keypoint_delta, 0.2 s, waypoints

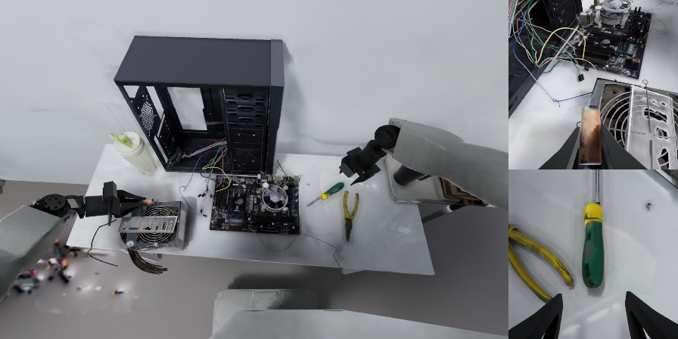R 324 779 362, -29 94 -19, -54 0 84, 52. L -337 726 252, 84 48 26, 29 1 -96, 17. Base. Head 0 64. Camera 864, 0 89 45, 100 0 0

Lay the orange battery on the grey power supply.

R501500500500499496496499505 L513507462496499515505499484 B500500500 E500498
